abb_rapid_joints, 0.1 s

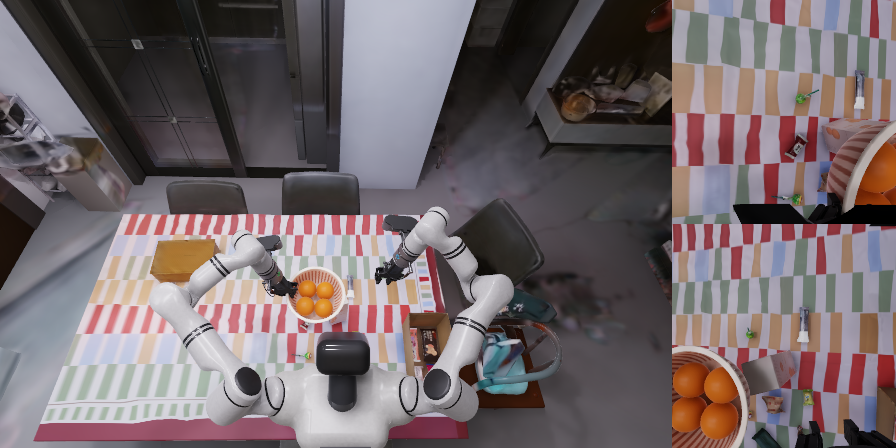R joints 73 66 -102 -73 -81 -111 226, 341 -138 363, -2 25 -97, 7 -97 -25, 28. L joints -63 -57 122 88 72 88 -230, 322 161 288, -2 -25 -97, 4 -97 25, 6. Camera -111 26 1373, 55 -1 -84, 0 -100 1
T_ROB_R: MoveAbsJ [73.0,66.2,-101.8,-73.4,-81.0,-111.1,226.2], vmax, fine, tool0;
T_ROB_R: g_MoveTo 28.2;
T_ROB_L: MoveAbsJ [-63.3,-56.8,121.7,88.3,72.5,88.4,-230.3], vmax, fine, tool0;
T_ROB_L: g_MoveTo 5.7;

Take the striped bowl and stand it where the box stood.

T_ROB_R: MoveAbsJ [71.6,62.5,-104.4,-73.0,-78.0,-109.6,223.4], vmax, fine, tool0;
T_ROB_R: g_MoveTo 29.2;
T_ROB_L: MoveAbsJ [-57.4,-52.1,119.9,91.0,71.4,88.1,-227.8], vmax, fine, tool0;
T_ROB_L: g_MoveTo 0.0;
